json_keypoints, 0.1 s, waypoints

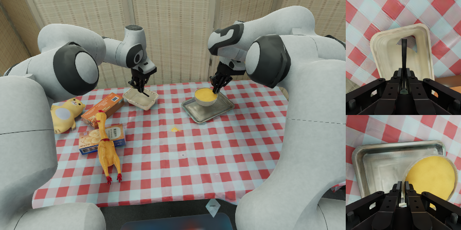R 697 -246 109, -10 24 -97, -35 90 26, 6. L 743 139 102, 7 6 -100, -69 73 -1, 6. Camera -100 -8 762, 70 -1 -72, -4 -100 -2
{"right": {"points": [709.5, -274.3, 224.7, 701.8, -257.3, 105.4, 692.7, -233.9, 112.2]}, "left": {"points": [734.3, 132.1, 221.5, 733.5, 148.4, 101.9, 751.5, 129.3, 102.1]}}

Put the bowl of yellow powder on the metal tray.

{"right": {"points": [719.0, -282.5, 232.5, 710.7, -263.4, 113.9, 703.2, -245.5, 119.0]}, "left": {"points": [734.7, 133.3, 216.4, 735.6, 149.4, 97.1, 749.4, 134.8, 96.9]}}
